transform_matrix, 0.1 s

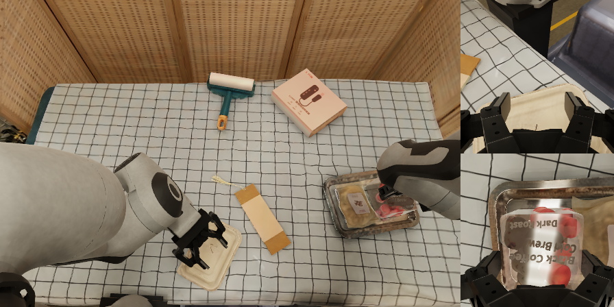R 364 -455 76, -2 -3 -100, -21 98 -3, 85. L 179 47 72, -46 -54 -70, -77 64 1, 59. Camera 117 2 839, 41 2 -91, 5 -100 0
right matrix: -0.977 -0.211 -0.020 0.364 -0.210 0.977 -0.030 -0.455 0.026 -0.025 -0.999 0.076; gripper: 0.085
left matrix: -0.445 -0.771 -0.456 0.179 -0.545 0.637 -0.545 0.047 0.711 0.007 -0.704 0.072; gripper: 0.059

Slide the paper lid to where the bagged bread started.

right matrix: -0.978 -0.210 -0.005 0.362 -0.210 0.978 -0.003 -0.449 0.005 -0.002 -1.000 0.109
left matrix: -0.364 -0.787 -0.499 0.155 -0.459 0.618 -0.639 0.016 0.810 -0.004 -0.586 0.059; gripper: 0.060
